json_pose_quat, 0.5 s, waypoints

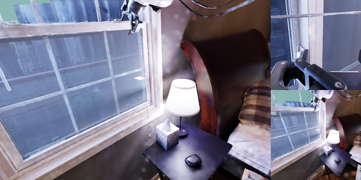R 706 -144 768, 79 -8 -60, -60 7 -80, 87. Camera 110 353 728, 70 -60 -39, -68 -72 -9
{"arm": {"position": [0.706, -0.144, 0.768], "rotation": [0.300, -0.598, 0.666, -0.330], "gripper": 0.087}}

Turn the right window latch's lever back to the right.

{"arm": {"position": [0.729, -0.156, 0.770], "rotation": [0.300, -0.598, 0.665, -0.331]}}
